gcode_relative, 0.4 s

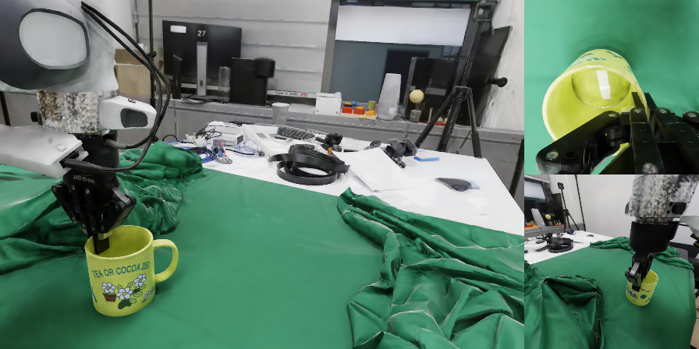R 364 74 83, -1 0 -100, -4 100 0, 6. Camera 88 -293 347, 86 38 -34, 42 -91 6

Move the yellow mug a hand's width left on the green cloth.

G91 G1 X0.0 Y0.0 Z0.0 A0.0 B0.0 C0.0 S0.1
